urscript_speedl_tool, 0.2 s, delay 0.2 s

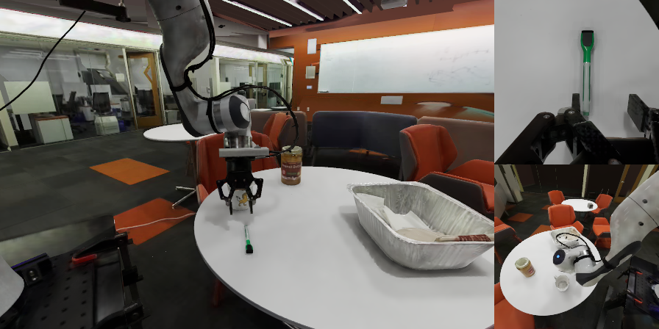R -27 355 623, 3 89 -46, -99 -2 -11, 55. Camera 422, -1 32 95, 100 3 0

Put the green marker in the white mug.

speedl(in_tool([0.000, 0.000, 0.000, 0.00, 0.00, 0.00]), a=5)
rq_move(98)
